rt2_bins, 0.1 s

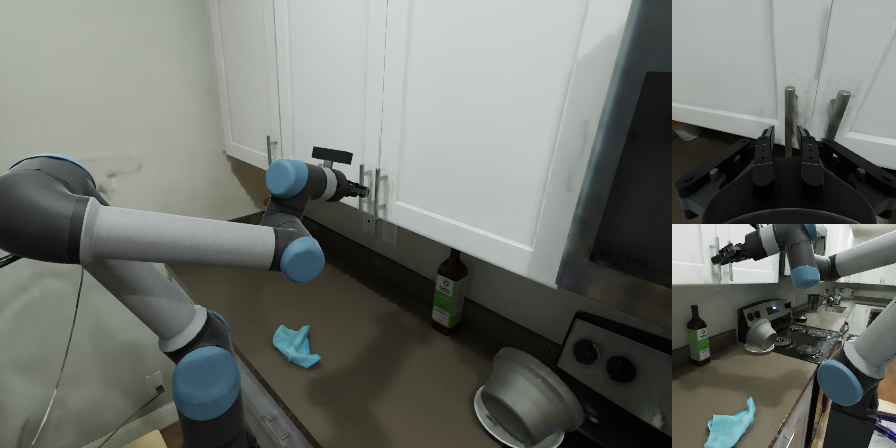R 481 100 520, 91 22 -34, 23 -97 0, 33. Camera -178 -551 828, 61 68 -40, 74 -67 0

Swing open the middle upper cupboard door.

0 127 128 128 128 128 128 158
